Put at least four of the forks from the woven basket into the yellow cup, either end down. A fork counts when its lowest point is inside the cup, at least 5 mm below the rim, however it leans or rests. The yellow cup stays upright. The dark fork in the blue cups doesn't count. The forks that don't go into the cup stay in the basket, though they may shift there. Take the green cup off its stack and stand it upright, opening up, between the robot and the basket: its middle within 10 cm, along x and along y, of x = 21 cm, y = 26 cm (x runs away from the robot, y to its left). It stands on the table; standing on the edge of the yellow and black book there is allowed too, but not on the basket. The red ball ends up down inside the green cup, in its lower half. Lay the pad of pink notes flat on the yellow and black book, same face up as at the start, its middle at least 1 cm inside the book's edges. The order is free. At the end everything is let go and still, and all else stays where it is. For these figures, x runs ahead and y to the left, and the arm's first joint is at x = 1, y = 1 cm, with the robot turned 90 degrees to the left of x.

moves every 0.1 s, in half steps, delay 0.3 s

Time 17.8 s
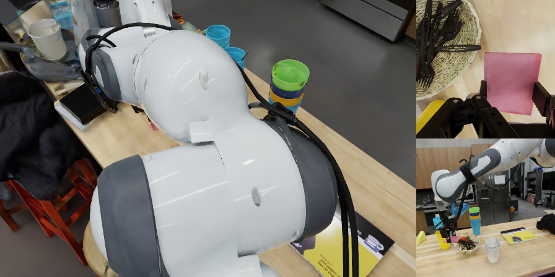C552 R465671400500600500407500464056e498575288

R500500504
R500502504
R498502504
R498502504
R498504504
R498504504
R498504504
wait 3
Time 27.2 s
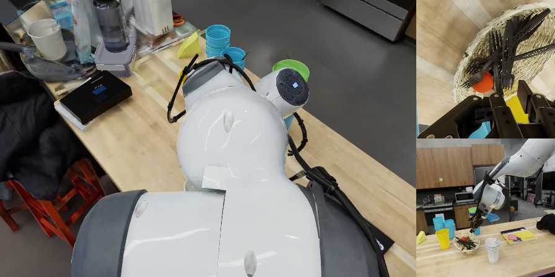C552 R506680398471584545405470495024e499570271

R491496509504494505500
R491494509504494505500
R492494507504496505500
R494496506504496505500
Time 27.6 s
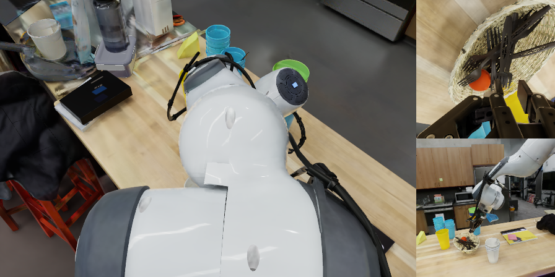C552 R506680399470584546405470493024e499570272

R496498503
hold
hold
hold
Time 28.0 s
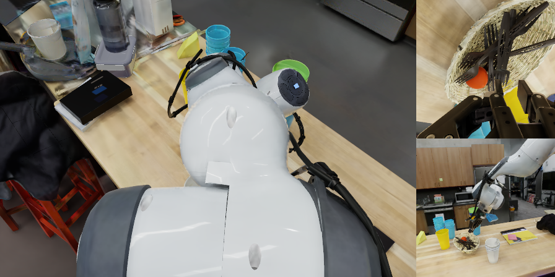C552 R505679400468582547406468491024e499570272

hold
hold
hold
R494522503
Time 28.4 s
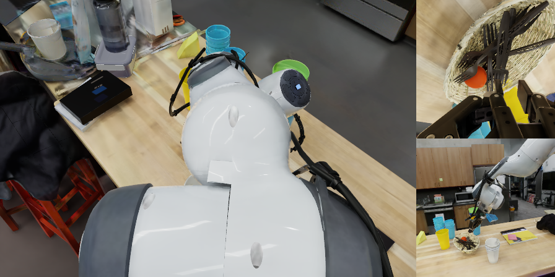C552 R504679400467582547406468490024e500570273

R487544507498498499500
R484560512
R484568517
R486560522
R487550525502500496500
R489540526
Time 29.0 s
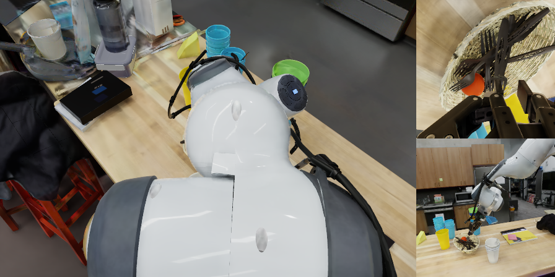C552 R502684400465582546406467489024e501571276

R490536527
R490534527
R490534527
R493524521
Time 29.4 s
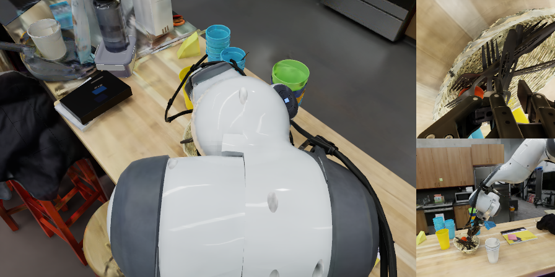C552 R500692402465582545406467488024e503573282

R498514517
R501504512
R502500508
R502498505502502496475
